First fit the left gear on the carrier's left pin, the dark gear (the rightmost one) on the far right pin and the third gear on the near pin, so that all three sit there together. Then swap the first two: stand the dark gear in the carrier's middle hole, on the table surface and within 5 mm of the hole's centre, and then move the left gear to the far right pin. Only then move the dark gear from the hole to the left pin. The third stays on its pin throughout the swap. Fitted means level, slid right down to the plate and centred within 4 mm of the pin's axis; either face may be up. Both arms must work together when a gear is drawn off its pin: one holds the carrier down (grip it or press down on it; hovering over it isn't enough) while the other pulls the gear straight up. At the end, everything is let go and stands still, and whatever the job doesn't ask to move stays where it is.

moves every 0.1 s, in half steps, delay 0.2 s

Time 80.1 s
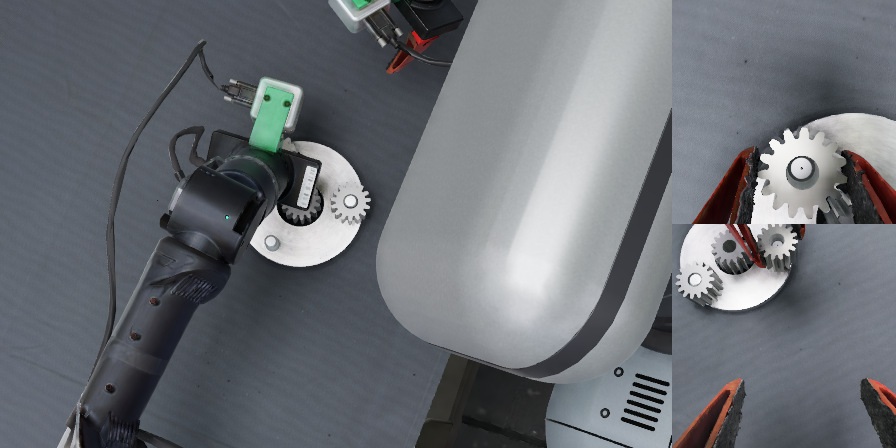C580 R510715334460585465445508583059 L487734312514589544596499470042

L502504504503500501514
L499502503503500501510
L501500502500500500507
hold
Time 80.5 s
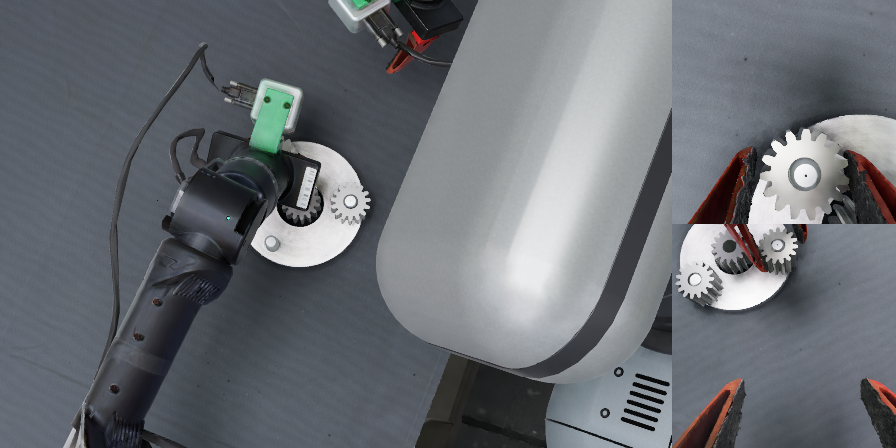C580 R510715334460585465445508583059 L486735313513588545595501470051

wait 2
R495504489502486499491 L500490500
R491508478503472501491 L500478500
R486506482501478502495 L500482500
R483508481499476503500 L498476501
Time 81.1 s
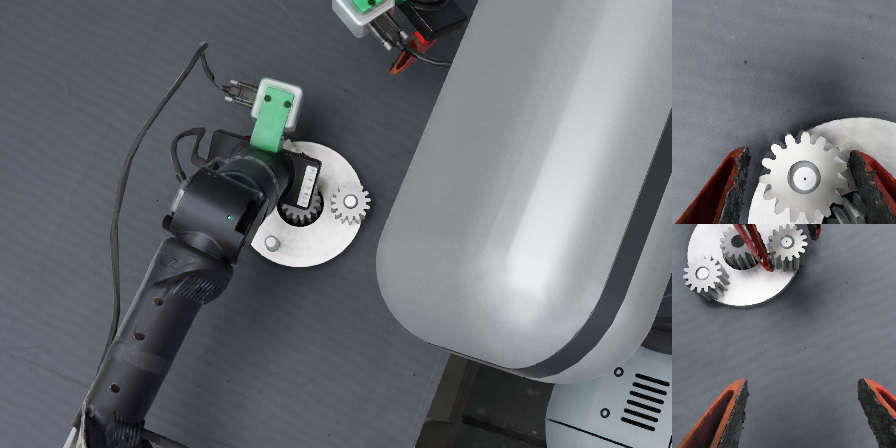C580 R510715332464585462435507576052 L486733313514588545596500471051

R484510476501468502500 L501474497
R485508480500480500500 L499478498
R484506478501480502500 L497478493
R486508478501470502500 L497476488
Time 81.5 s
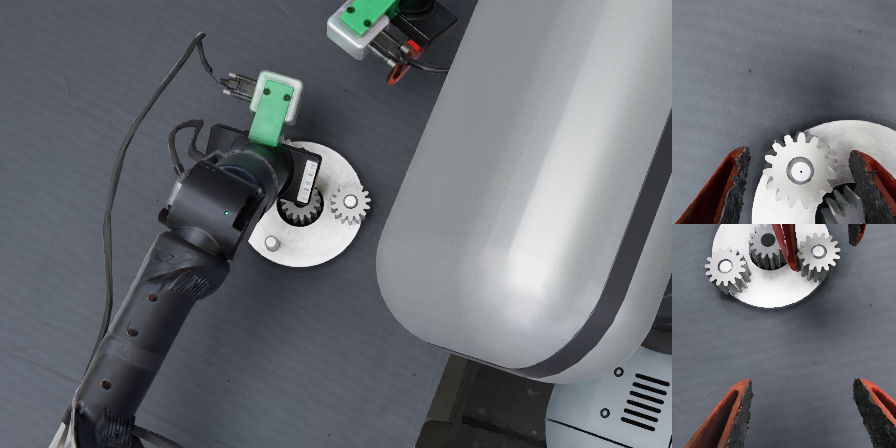C580 R509716329470585457425507566051 L487729313514588545595500470051

R487506479501476502500 L495476489
R486504482501484502500 L489486479
R489506485501482502500 L490492470
R489506485500482500500 L486492467
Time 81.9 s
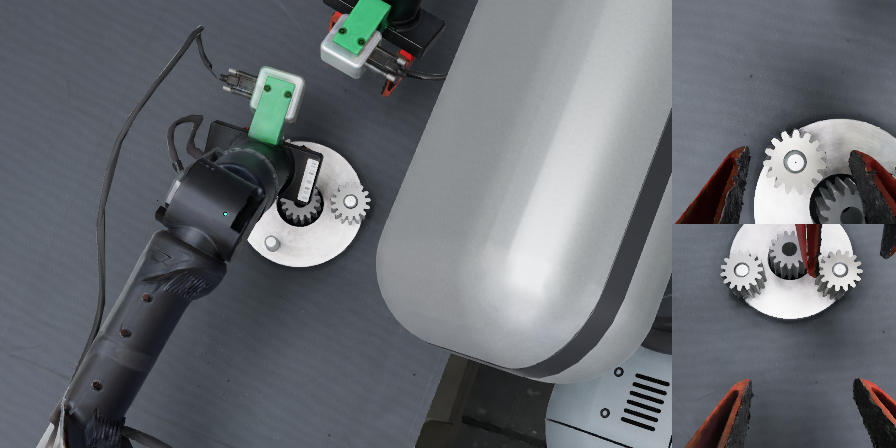C580 R507717325477585452414505551051 L487725311515588545595500469051

R489506485502484499500 L485492465
R490506487503486501500 L488492470
R491504489501488502500 L490494470
R494504490500488500500 L489494468
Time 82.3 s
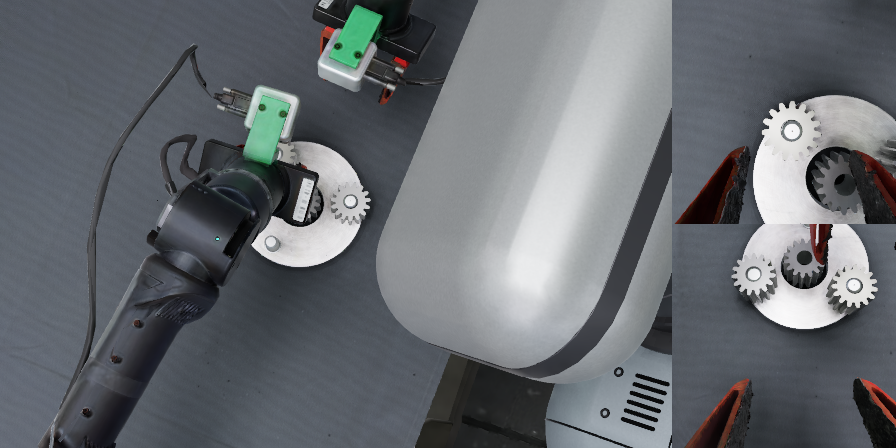C580 R506718323481585451410505542051 L486724307514588545595500470051

R492504492502488499500 L487492464
R492504492503490501500 L485492465
R492504490501490502500 L486492467
R494506490500488500500 L488494466
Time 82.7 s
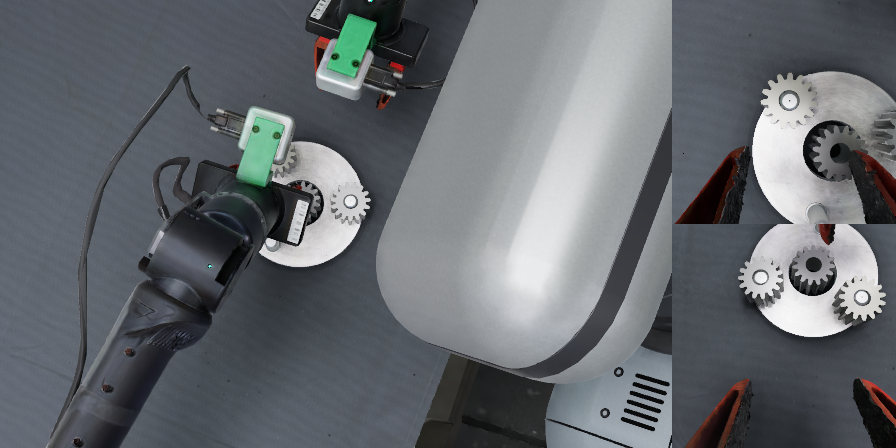C580 R505719322485585450407504536051 L484723301514588545595500470051

R494506492502488499500 L488492466
R492504492503492501500 L490494470
R492504492501492502500 L488494470
R494504492501490502500 L490492470
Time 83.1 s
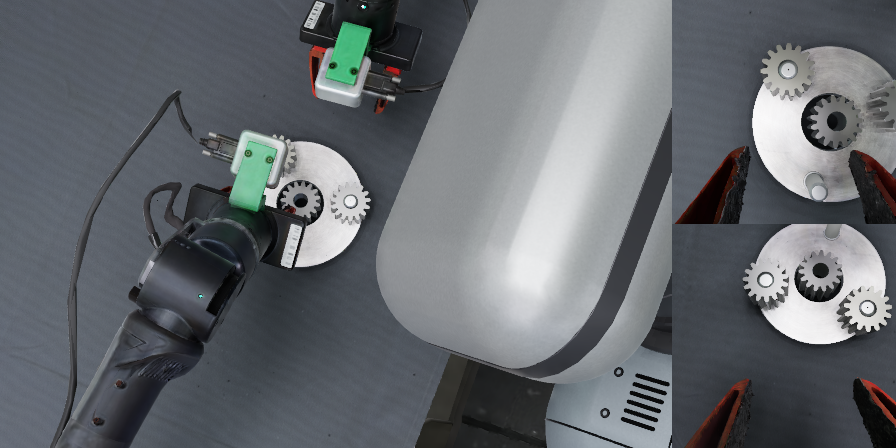C580 R505719320488585449404504529051 L483722295514588545595500470051

R494506492502488499500 L489492468
R494504490502488499500 L488492466
R492504490500490500500 L490492465
R494504490500488500500 L488492466
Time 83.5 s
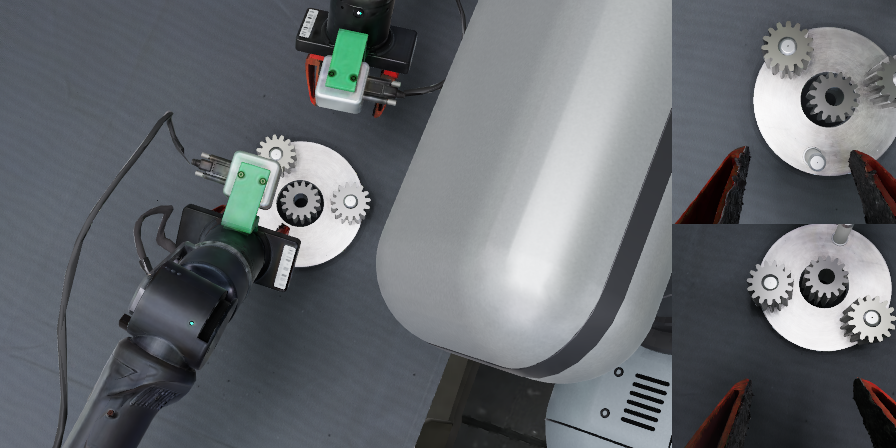C580 R504720319492585449402503522051 L482721289514588545595500470051

R492506492503488501500 L488492466
R494504492503490501500 L490492472
R494504490500492500500 L490492472
R494504492500490500500 L490492470
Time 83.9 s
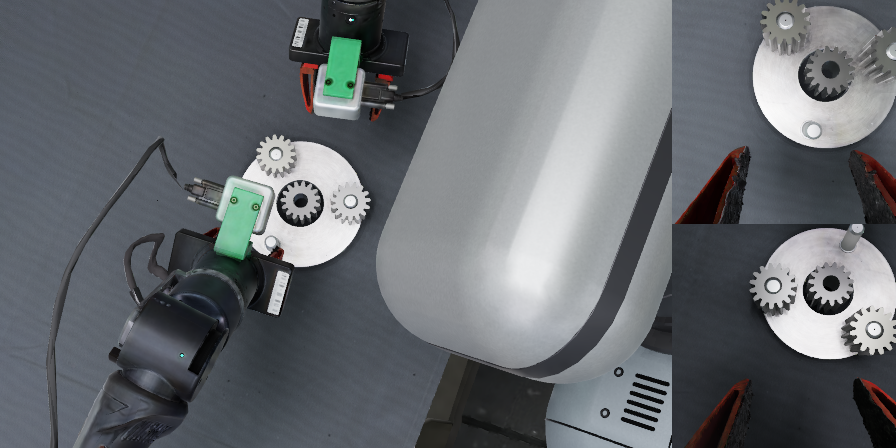C580 R504720318494586449401503515051 L480720285514588545595500470051

R494504492503488501500 L488492466
R494504490503488501500 L488492466
R493504488500488500500 L490492465
R494504490500490500500 L490492465
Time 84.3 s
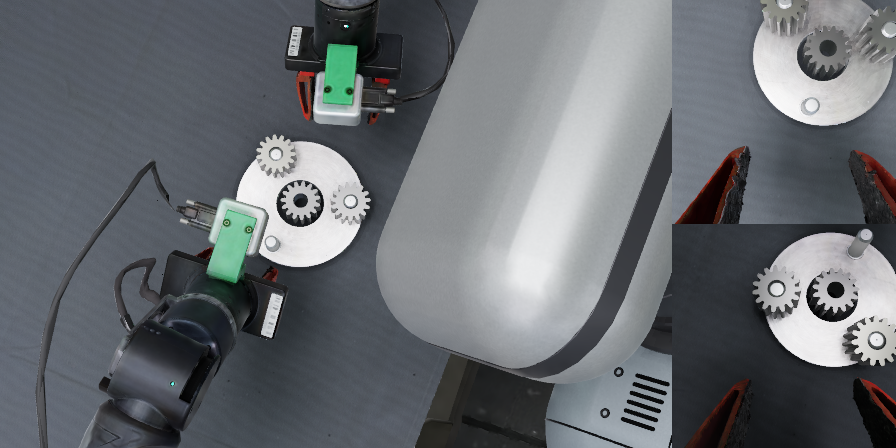C580 R503721316498586449400502508051 L479719279514588545595500470051

R492504492502490499500 L488492466
R494504492502490499500 L490492472
R492504490501490502500 L490492472
R494504490501490502500 L491492469
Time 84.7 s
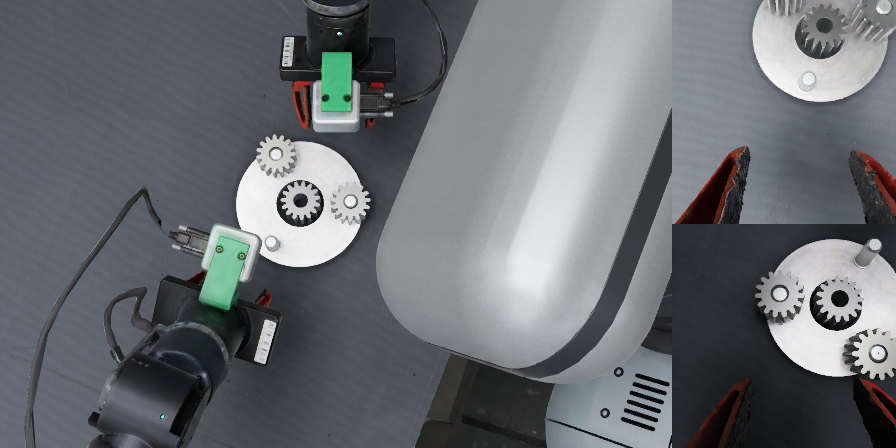C580 R502721315501586449400503502051 L478717274514588545595500470051

R494506492502490499500 L488492466
R496504491502488499500 L488492466
R494504490501488502500 L491492467
R494504490501488502500 L491492467
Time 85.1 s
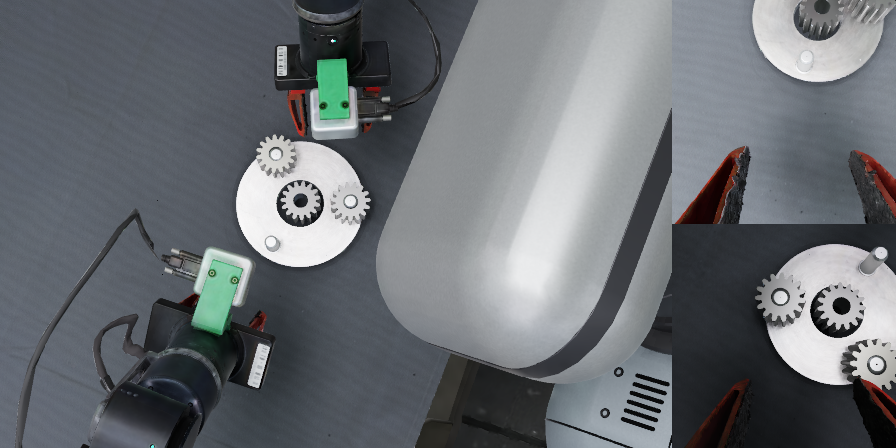C580 R502722314504586449400502495051 L476716269514588545595500470051

R494504492502488499500 L490490465
R496504491502490499500 L490492472
R490506482501480502500 L493494483
R488510477501468502500 L497496493
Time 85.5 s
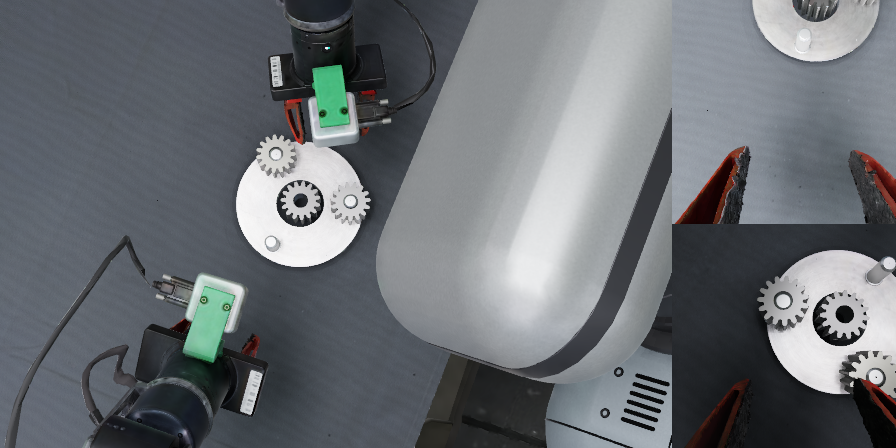C580 R501722312507586450401502488051 L475715263514588545595500470051

R488506477503478501500 L501496497
R487506475503478501500 L501498497
R488508477503472501500
R488508477500476500500
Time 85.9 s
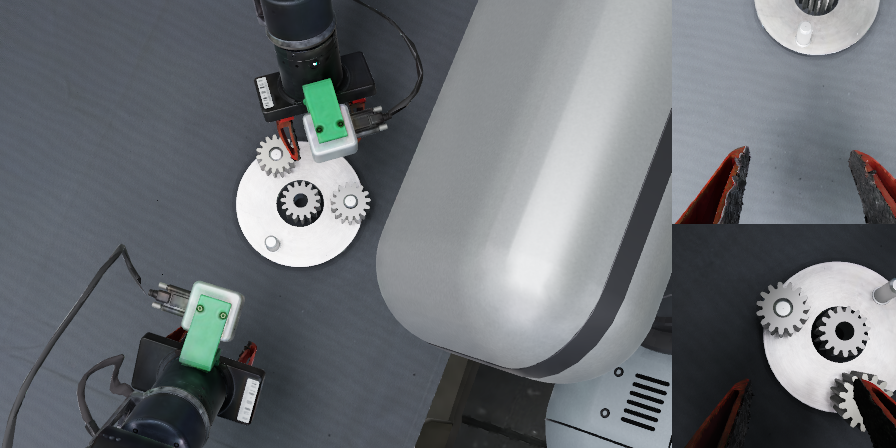C580 R500724310515587453404501471051 L475715263514588545595500470051

R489504474500476500500
R492506480503476501500
R491506478501478502500
R492504480501482502500
